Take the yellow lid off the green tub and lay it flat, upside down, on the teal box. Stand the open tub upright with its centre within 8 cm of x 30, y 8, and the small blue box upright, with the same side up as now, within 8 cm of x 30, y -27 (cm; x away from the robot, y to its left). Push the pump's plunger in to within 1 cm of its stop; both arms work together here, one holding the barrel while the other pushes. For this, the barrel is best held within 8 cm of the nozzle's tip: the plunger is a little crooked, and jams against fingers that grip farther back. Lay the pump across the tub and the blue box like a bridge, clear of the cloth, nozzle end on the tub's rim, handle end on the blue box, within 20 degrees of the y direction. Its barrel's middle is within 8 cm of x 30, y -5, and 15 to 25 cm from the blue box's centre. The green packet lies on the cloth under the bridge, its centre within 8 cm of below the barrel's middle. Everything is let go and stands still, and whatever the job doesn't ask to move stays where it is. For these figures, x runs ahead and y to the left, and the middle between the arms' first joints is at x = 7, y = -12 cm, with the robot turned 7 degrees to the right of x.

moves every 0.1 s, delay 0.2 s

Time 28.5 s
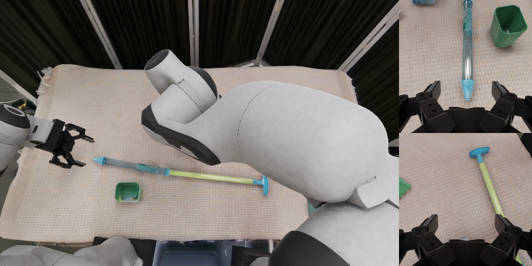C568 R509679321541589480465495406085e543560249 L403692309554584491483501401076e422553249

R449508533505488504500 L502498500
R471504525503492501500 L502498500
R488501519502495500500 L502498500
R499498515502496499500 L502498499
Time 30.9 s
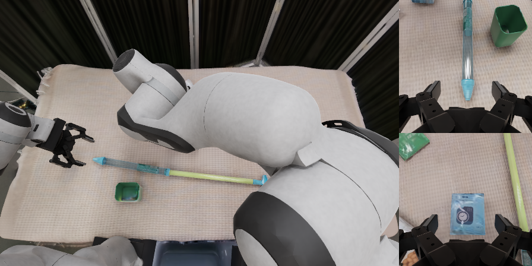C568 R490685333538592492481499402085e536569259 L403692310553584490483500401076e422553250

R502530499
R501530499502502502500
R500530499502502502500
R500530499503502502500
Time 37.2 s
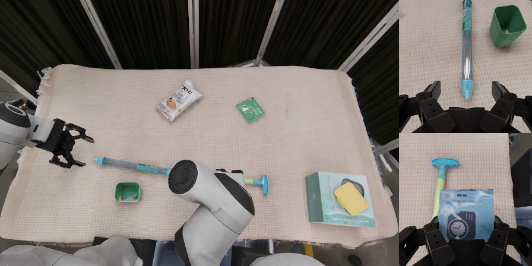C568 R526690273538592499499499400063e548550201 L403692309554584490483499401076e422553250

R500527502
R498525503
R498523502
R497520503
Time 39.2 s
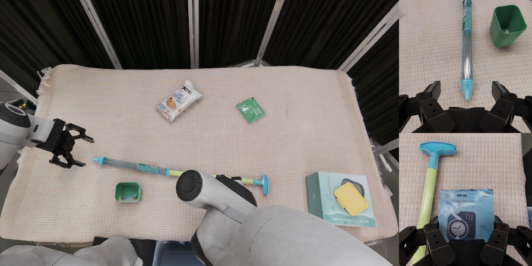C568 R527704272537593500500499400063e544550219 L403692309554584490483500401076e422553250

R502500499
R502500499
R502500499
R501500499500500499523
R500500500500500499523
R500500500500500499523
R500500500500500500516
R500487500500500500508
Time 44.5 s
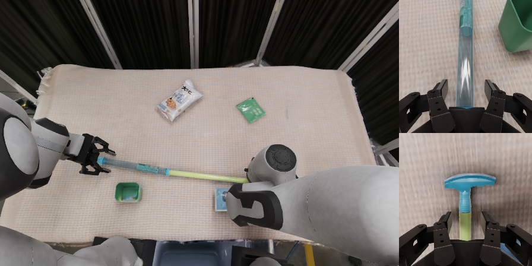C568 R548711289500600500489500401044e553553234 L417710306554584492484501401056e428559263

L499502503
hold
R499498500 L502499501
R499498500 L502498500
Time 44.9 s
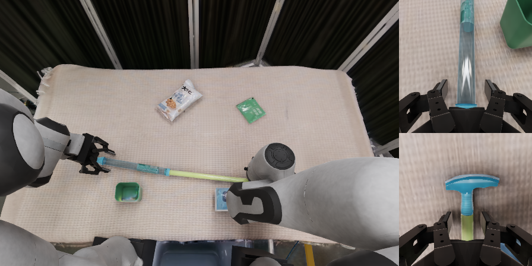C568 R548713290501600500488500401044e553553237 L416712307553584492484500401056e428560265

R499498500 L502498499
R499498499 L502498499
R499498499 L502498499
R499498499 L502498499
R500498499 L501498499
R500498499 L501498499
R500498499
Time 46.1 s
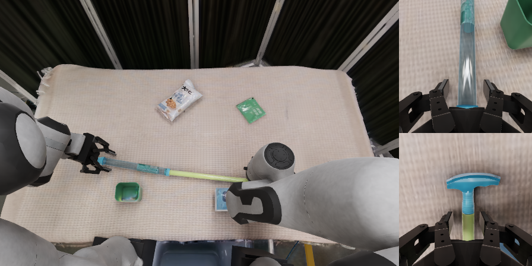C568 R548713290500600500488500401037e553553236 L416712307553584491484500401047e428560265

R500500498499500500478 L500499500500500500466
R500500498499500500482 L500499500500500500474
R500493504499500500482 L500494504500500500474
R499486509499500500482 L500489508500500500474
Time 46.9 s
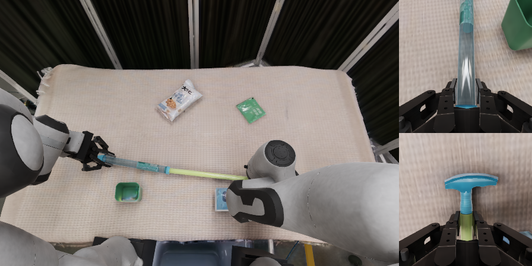C568 R547710291501600500489500401018e553552233 L416710308554584492483501401026e428559264

R429498515 L501495502
R425501514 L501497500
R425504515 L501498500
R426506516 L501498500
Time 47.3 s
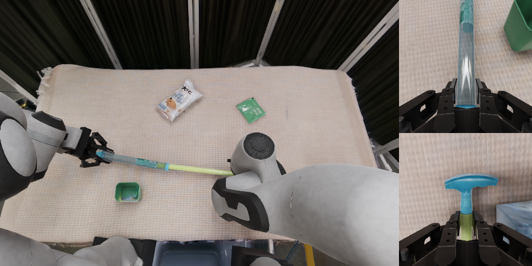C568 R532706295500600501489501401018e550552232 L416707310554584492483502402026e427558262

R426507517 L501498500
R425508518
R424508518
R423509517
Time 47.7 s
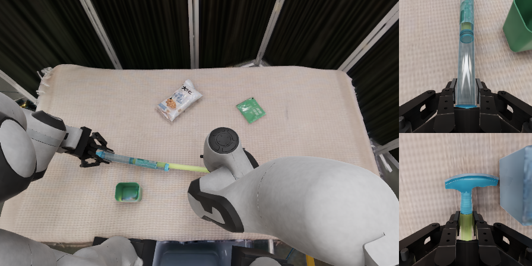C568 R513705298500600501488501401018e545554235 L416707310554584491482501402026e428558262

R432509515
R441510514
R451509512
R458509510
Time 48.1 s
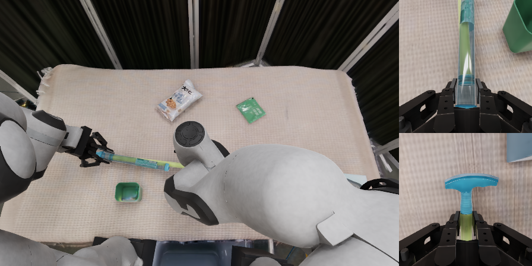C568 R494705301500600500488500401018e539557240 L416707310553584491483500401026e428558262

R469509507
R478509505
R485509504
R489508503
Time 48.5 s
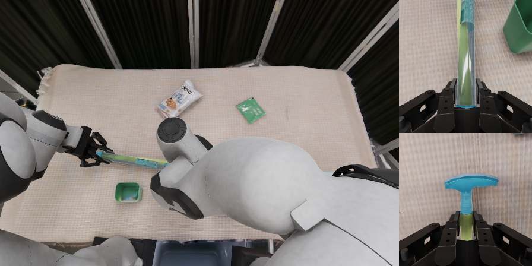C568 R485706304500600500489500401018e536559243 L416707310553584491484500401026e428558262

R490508503
R490508502
R492507502 L502500500
R493506501 L504500500
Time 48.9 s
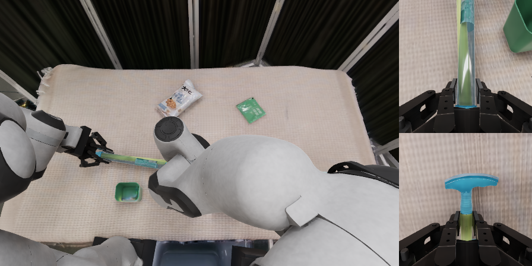C568 R484706304500600500489500401018e535559244 L415707310553584491484500401026e428558262

R494503501 L505500500
R495500501 L505500500
R495499501 L505500499
R495498501 L505500499
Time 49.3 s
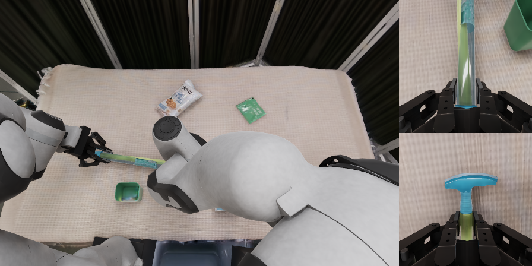C568 R483708304501600499489499401018e534561246 L415707310553585492484500401026e428558262

R495498501 L505500499
R494498501 L505500499
R494498501 L505500499
R494498501 L505500499
R494498501 L505500499
R494498501 L505500499
R494498501 L505500499500501499534
R494498501 L505500499500501499534
R494497501 L504500499500501499534
R497497501 L498501500500500501525
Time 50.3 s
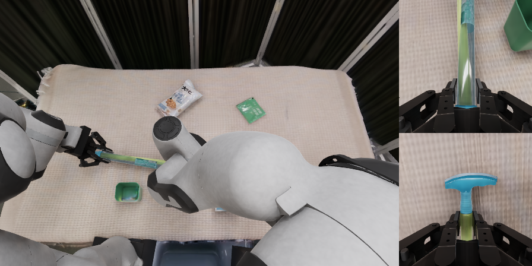C568 R483708304501600498488499401018e533561246 L416706310553584491484500401031e428558262

R503497502 L493502500501500502517
R506497503 L491502500501500502508
R506497502 L492502500
R505497502 L492502500
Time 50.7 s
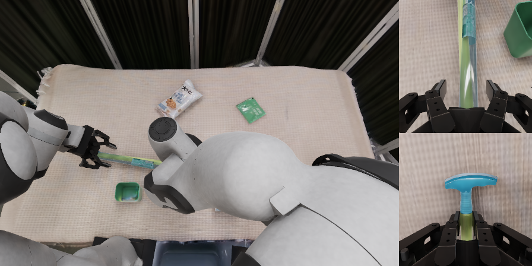C568 R480708304501600499488499401018e532561246 L418706310555583490483499401060e428558262

R504497501 L493502500
R503497500 L495501499
R503497499 L497501499
R502497498 L498501498
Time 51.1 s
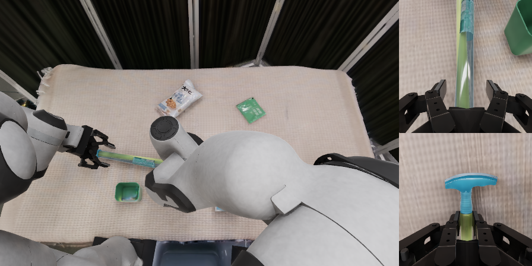C568 R481708305501600499487499401018e533561247 L417706311554584491484500401060e428558262

R502498497 L499501498
R501498497
R501499497
L493490499
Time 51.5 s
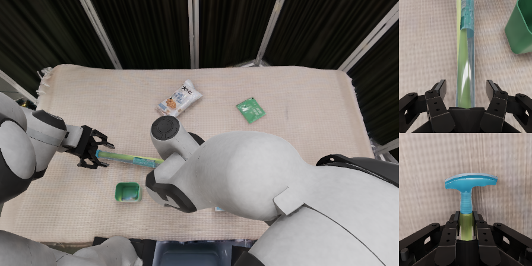C568 R482708305501600499488499401018e533561246 L416706311553584491484500401060e428558262

L487480501
L476461505
L470445509
L466433513500497497500
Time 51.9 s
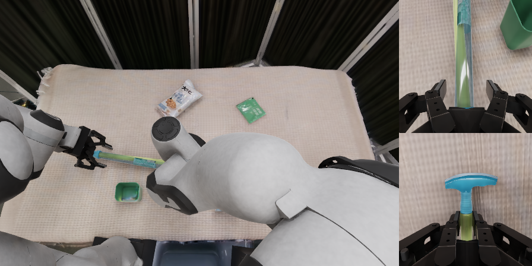C568 R482708304501600500489500401018e533561246 L413705310552585490481500402060e427557260

L465428515499496497500
R499488500 L465428516499496497500
R499475500 L465430516498497498500
R499453500 L471440514498497498500
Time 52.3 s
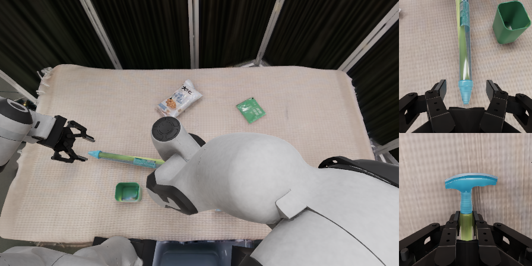C568 R482707304501600500489500401018e534560245 L402689313552585491481501402060e422553249

R502436499 L476450512497498499500
R513433490 L487468507496498499500
R523437482500499499490 L495482503496498499500
R537458470499498498490 L501492501496498499500
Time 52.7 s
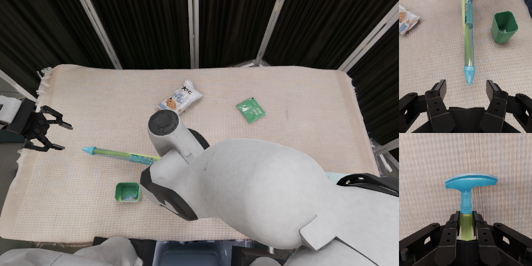C568 R481697305499600500488500401018e537557238 L391672317553585493482503402060e419552242

R548478460499497497490 L504495500496499499500
R554492454499497497490 L504496499496499499500
R556498453499498497490 L504496500496499499500
R556498454499498498490 L503496501497499499500
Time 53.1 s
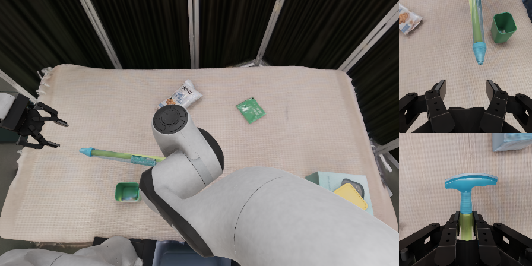C568 R489684299500600500491500400018e544551223 L390670317553585493482503402060e419552242

R554496456500498498490 L501497502
R553494458 L501499502
R552493458501498499490
R544497464 L500502501
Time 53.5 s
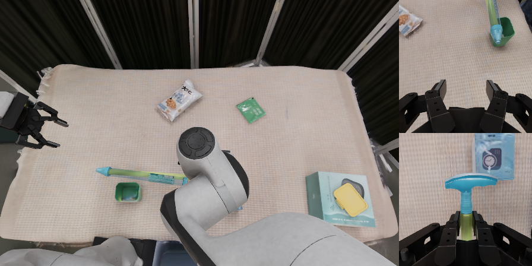C568 R504685286503600499493499400018e551549209 L391669317554584492484501401060e419552242

R536501470 L500502501
R523509481 L500502500
R512515489
R505517497
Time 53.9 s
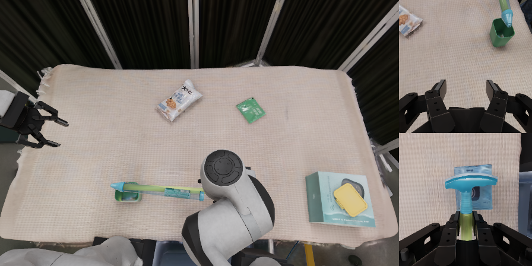C568 R517686276505600500495500400018e557550195 L391669317554584491483500401060e419552242

R501518500
R499518502
R498519503
R498515503
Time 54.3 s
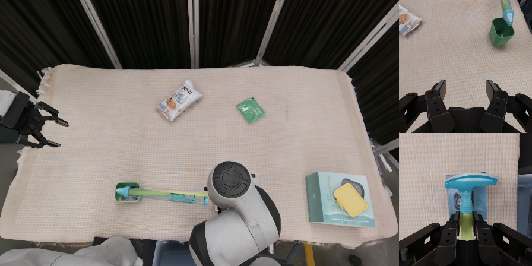C568 R519690273504600501495501400018e558550194 L391669317554584491483500401060e419552242

R498511503
R498507503
R498504504
R498502504
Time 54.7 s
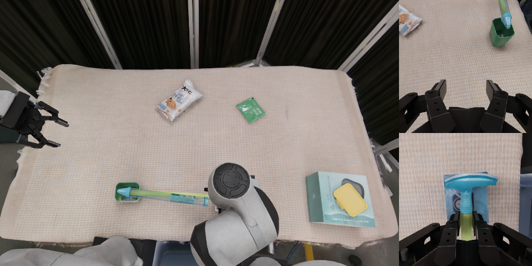C568 R519693273504600501495501400018e556550199 L391669317554584491483500401060e419552242

R498501504
R498501503
R498500502
R499500501
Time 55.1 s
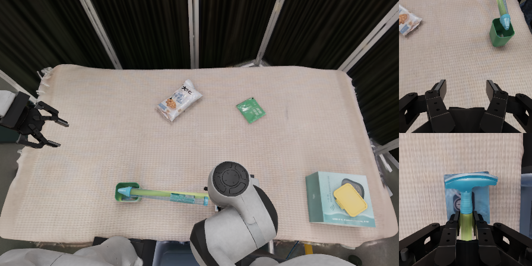C568 R519694273504600500494500400018e555549201 L391669317554584491483500401060e419552242

hold
hold
hold
hold
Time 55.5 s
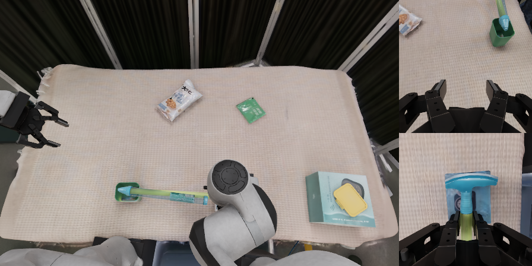C568 R519694274504600500495500400018e555549201 L391669317554584491483500401060e419552242

R500500500500499499540
R501500500500499499540
R501500499500499499540
R502501498499500499540
R503488498499500499536
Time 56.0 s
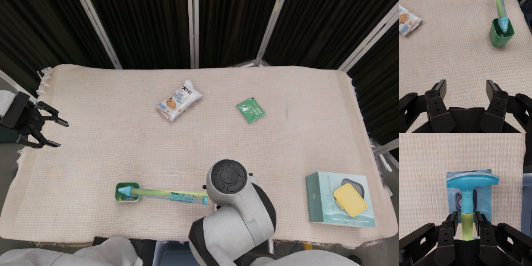C568 R518694274504600500495500400031e554549201 L391669317554584491483500401060e419552242

R503474499500500500527
R507457511500498500519
R513444523501496501510
R522454542501492501500
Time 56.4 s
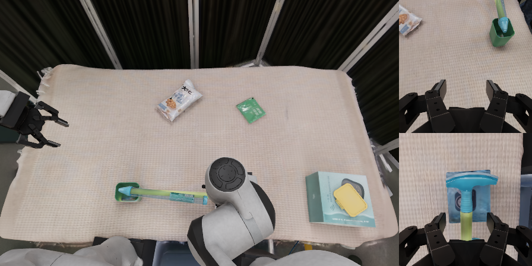C568 R518692274505600498496499400066e555549200 L391669317554584491483500401060e419552242

R529469555501489502500
R534486562500487501500
R534498565498487501500
R532504569497486500500
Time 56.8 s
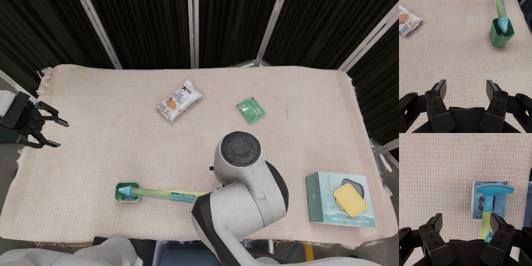C568 R524679287504600502504502400072e558550196 L391669317554584491483500401060e419552242

R529506573497486500500
R528508575498485500500
R527508577498485500500
R528510577499485501500
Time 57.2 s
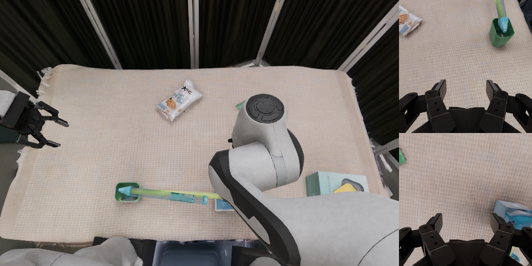C568 R535678306503600501518500402072e556549211 L391669317554584491483500401060e419552242

R527511577499485501500
R527513576499486501500
R525515576499486502500
R524517576499486502500
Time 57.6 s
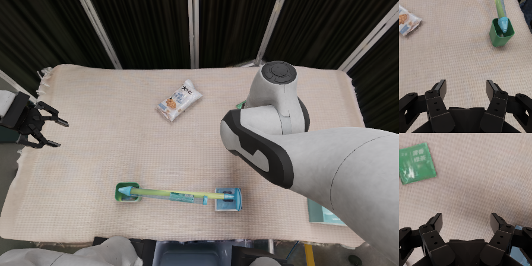C568 R545681327503600501533500406072e553552230 L391669317554584491483500401060e419552242

R523519575498486502500
R523519575498486502500
R523519575498486502500
R518516567498488503500
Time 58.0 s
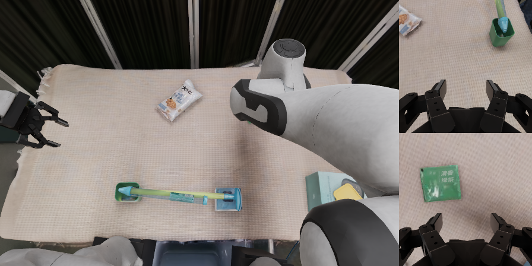C568 R554686348503600501547500412072e553559248 L391669317554584491483500401060e419552242

R513513558498490503500
R504506540499494503500
R497499525499496503500
R492493513500498503500
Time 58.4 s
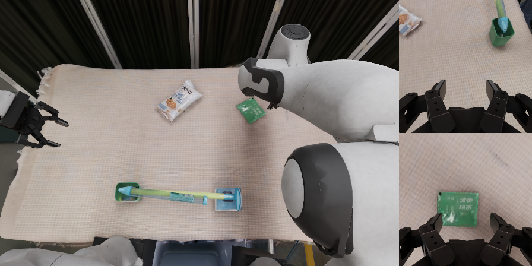C568 R563693365503600500557499418072e554569263 L391669317554584491483500401060e419552242

R490489507
R491488504
R492488502
R494490501
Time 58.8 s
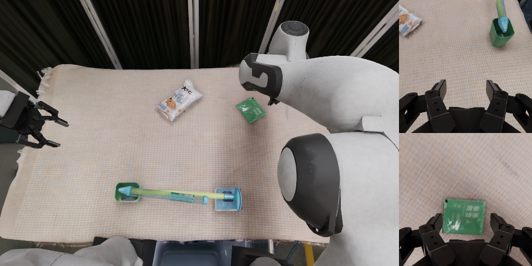C568 R563695369502600500559499419072e555572267 L391669317554584491483500401060e419552242

R496492499
R498495498
R499496497
R500498497
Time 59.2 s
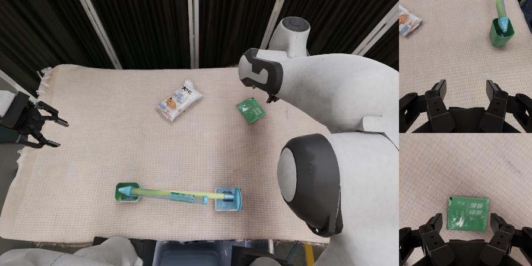C568 R562693371500600500559500419072e554572267 L391669317554584491483500401060e419552242

R500499497
R500500497
R500501497
R500501497
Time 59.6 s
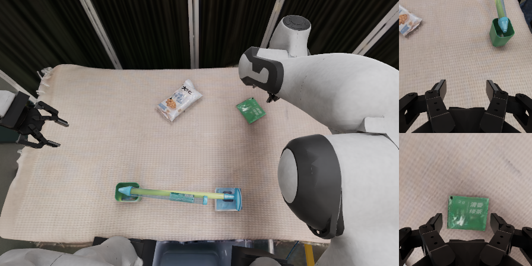C568 R561692371500600500559500419072e554572266 L391669317554584491483500401060e419552242

R500501497
hold
hold
hold
hold
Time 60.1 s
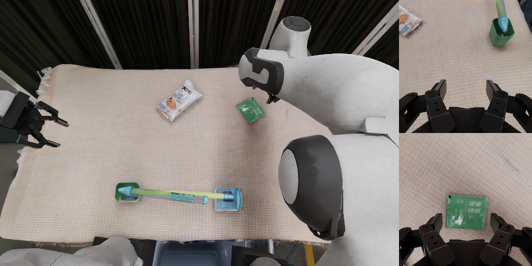C568 R561692370500600499559500419072e554572266 L391669317554584491483500401060e419552242

hold
R500500502
R500500502
R500500502
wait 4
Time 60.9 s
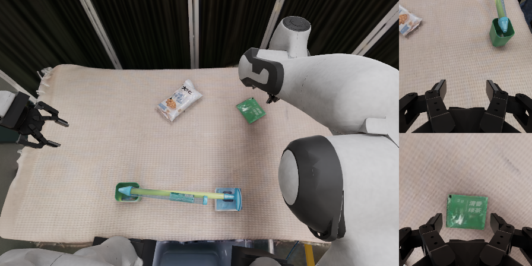C568 R561692370500600500559500419072e555572266 L391669317554584491483500401060e419552242

R507510507
R514519514
R522532520
R527543526
R523548524
R516549521
R507543516
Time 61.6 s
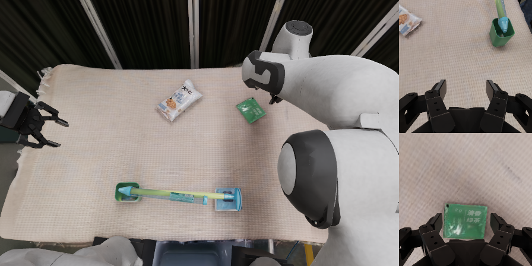C568 R566698372500600500559500419072e556575270 L391669317554584491483500401060e419552242

R501536513
R499527511
R499520510
R499516509
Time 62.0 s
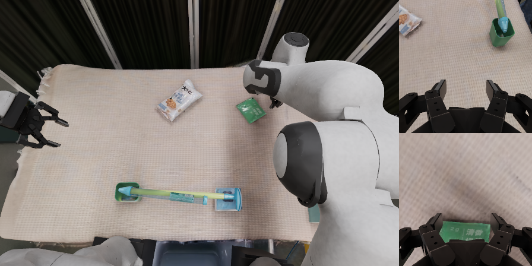C568 R569710374501600500559499419072e557582275 L391669317554584491483500401060e419552242

R499515508
R499513508
R499510508
R500508509
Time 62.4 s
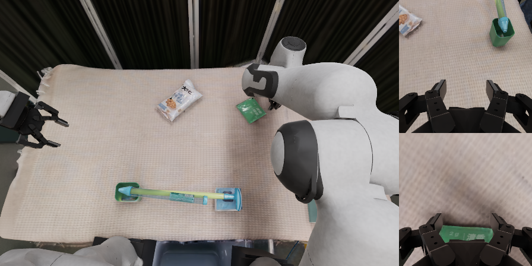C568 R569713374501600500559499419072e557584277 L391669317554584491483500401060e419552242

R500507509
R500506509
R500507509
R500507507
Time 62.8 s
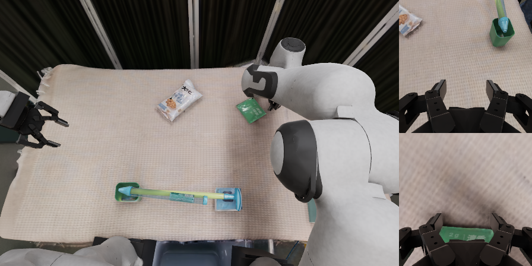C568 R569714374501600500559499419072e557584277 L391669317554584491483500401060e419552242

R500505505
R500503503
hold
hold
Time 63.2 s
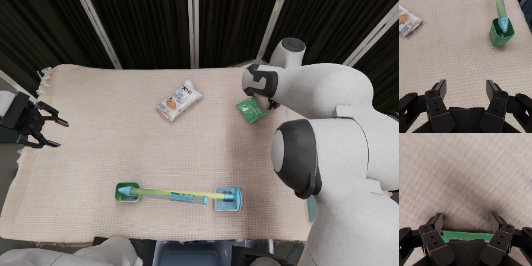C568 R569715376500600500559500419072e558586278 L391669317554584491483500401060e419552242

R499498499
R499499498
R500499497
R500499497
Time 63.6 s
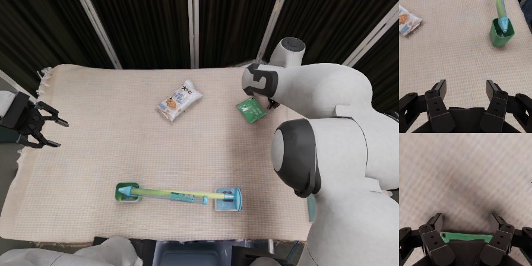C568 R569716376500600501559501419072e558587279 L391669317554584491483500401060e419552242

R500499497
R500499498
R500499498
R500499498
R500498499
R497498496
R494498494
R490498491
R488497489
R486497487
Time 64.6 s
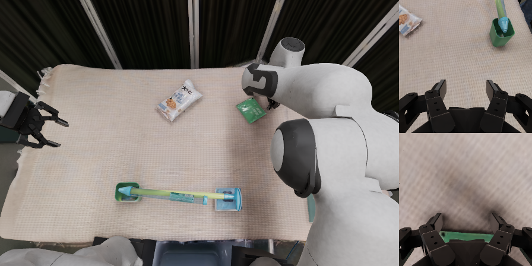C568 R569716376500600500559500419072e558587279 L391669317554584491483500401060e419552242

R484496485
R483496484
R482496483501501499500
R482496483
